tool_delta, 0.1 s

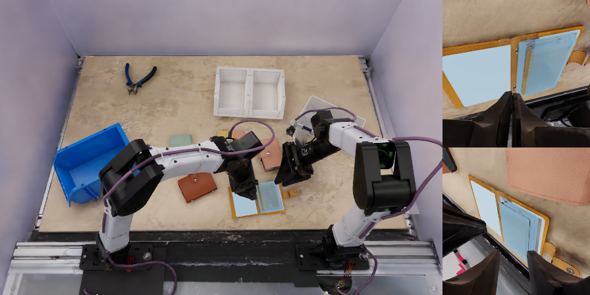R 184 901 378, -68 72 -10, 72 69 8, 30. L 94 917 337, 37 93 1, 92 -37 15, 0. Camera 959, 0 88 48, 100 0 0

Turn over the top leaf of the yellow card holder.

R500500500500500500501 L508510506499506498500
